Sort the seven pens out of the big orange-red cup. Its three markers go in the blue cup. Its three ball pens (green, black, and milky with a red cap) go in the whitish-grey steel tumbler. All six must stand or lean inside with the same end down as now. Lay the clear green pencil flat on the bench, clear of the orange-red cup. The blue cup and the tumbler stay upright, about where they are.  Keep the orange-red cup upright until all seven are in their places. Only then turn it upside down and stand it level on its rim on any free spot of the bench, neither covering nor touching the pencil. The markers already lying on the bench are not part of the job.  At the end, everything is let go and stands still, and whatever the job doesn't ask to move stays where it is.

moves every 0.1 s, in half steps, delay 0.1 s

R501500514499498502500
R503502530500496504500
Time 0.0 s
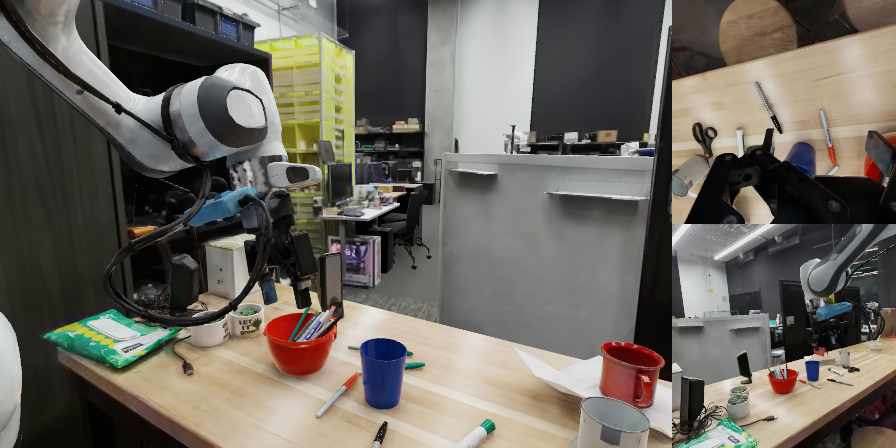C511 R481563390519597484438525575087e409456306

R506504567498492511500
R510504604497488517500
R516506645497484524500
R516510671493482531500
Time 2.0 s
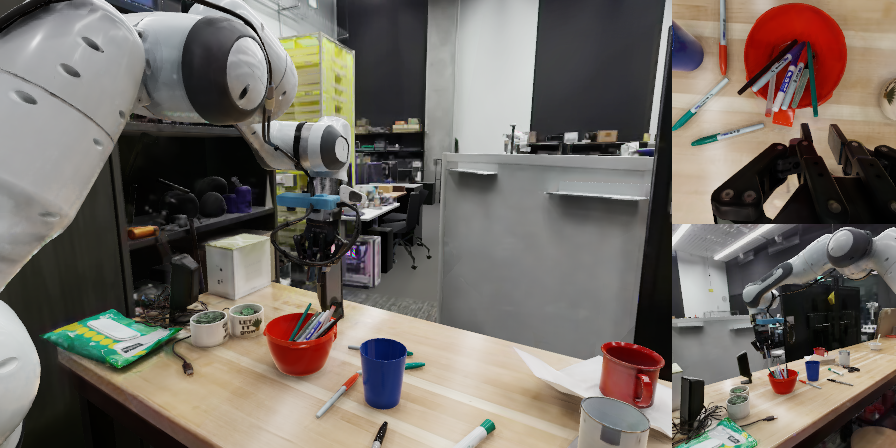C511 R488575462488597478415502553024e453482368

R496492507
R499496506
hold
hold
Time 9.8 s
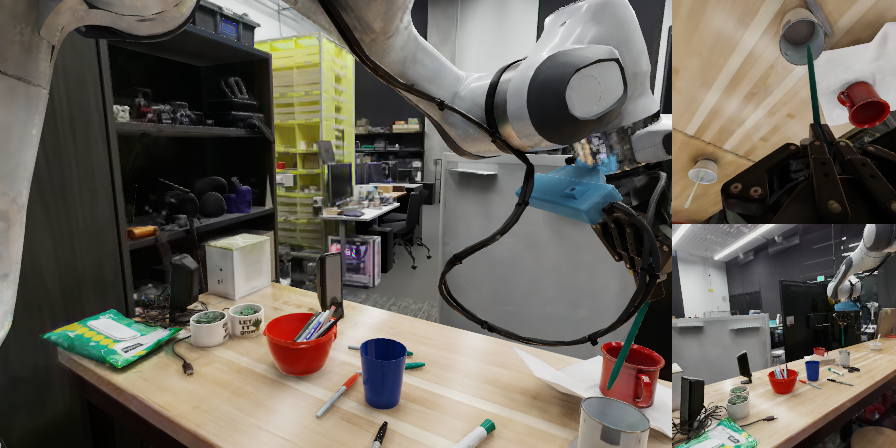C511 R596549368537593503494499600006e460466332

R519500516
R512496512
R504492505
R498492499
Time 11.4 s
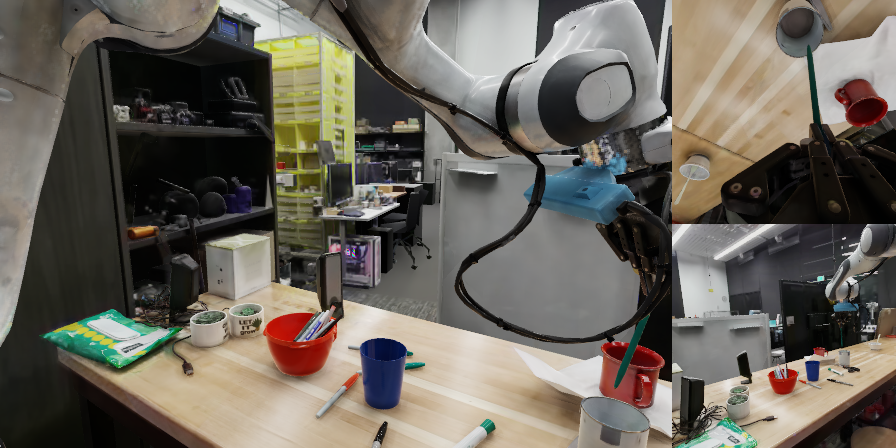C511 R599548370537593503492500600006e463468333

R494502499
R497502498
hold
hold
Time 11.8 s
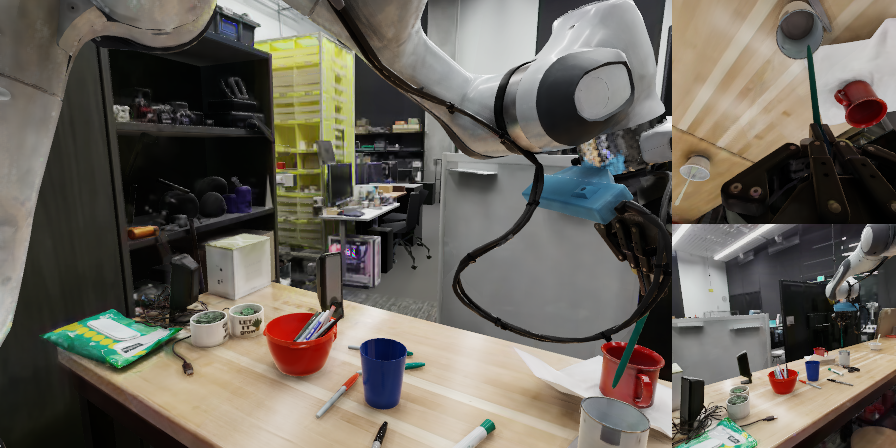C511 R598549370537593503492500600006e463467333

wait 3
R500514500
R497530498
R492564498
R490590497
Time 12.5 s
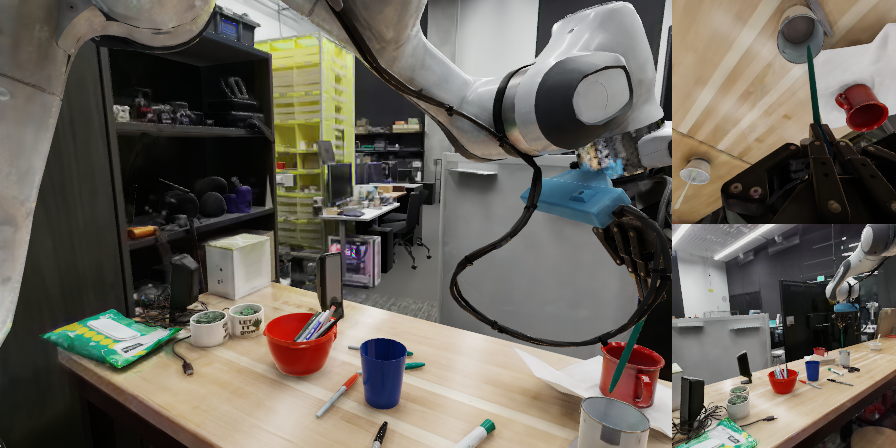C511 R597551369536593503492500600006e462467333

R489604498
R492606498
R496596500
R499584502
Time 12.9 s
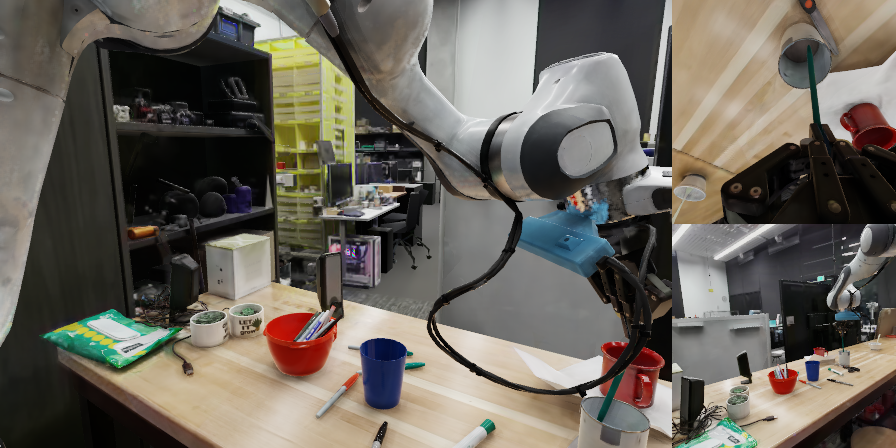C511 R593566368535594503491500600006e463468334

R502566504
R506552506501502494494
R510534506501504494494
R515520507501504494494
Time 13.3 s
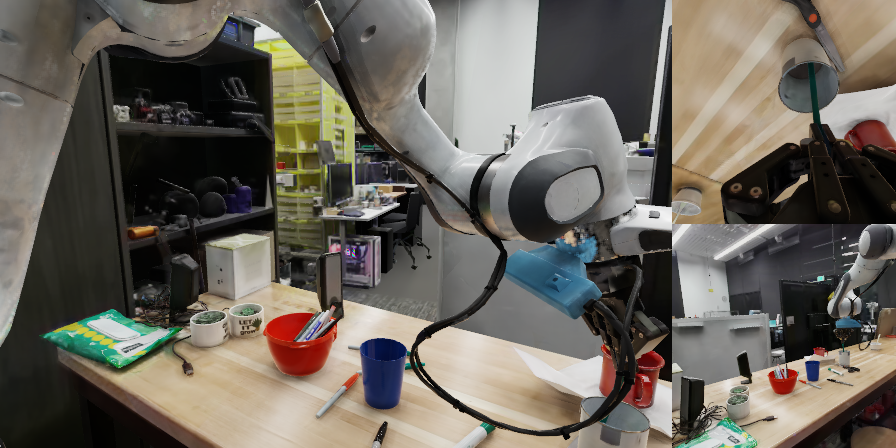C511 R591574368535594503491501600006e465469334

R516510508500504496528
R516506508500504496528
R516504508500504496526
R516504508500504496516
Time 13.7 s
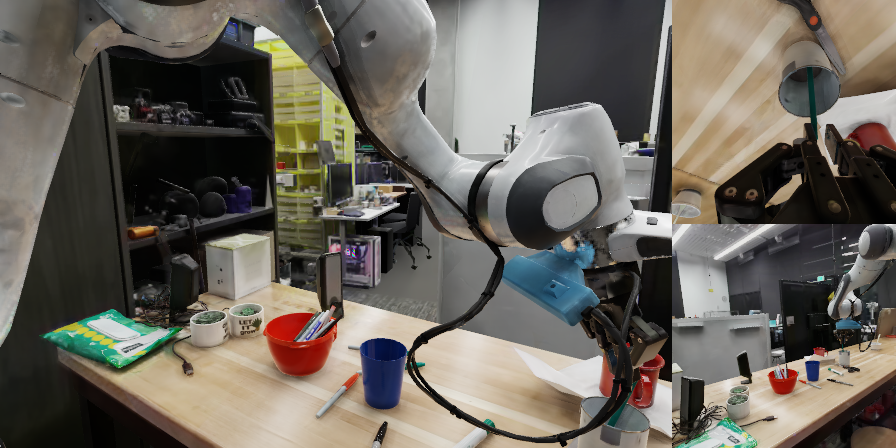C511 R591575368535594503491500600027e465470335

R514488508500502496507
R510472506
R494440510498500499500
R479412515498500503500
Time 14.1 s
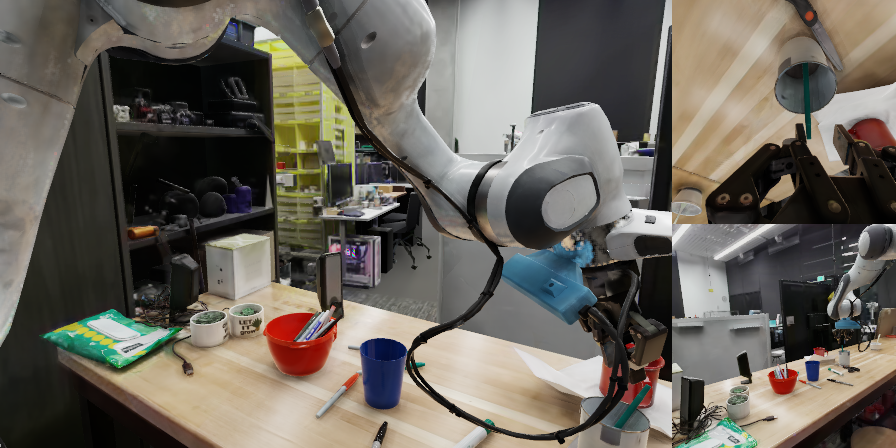C511 R592573369537593504492499600034e464469335

R434420547494496513500
R396436573494492522500
R366462599491490530500
R351482611490488532500
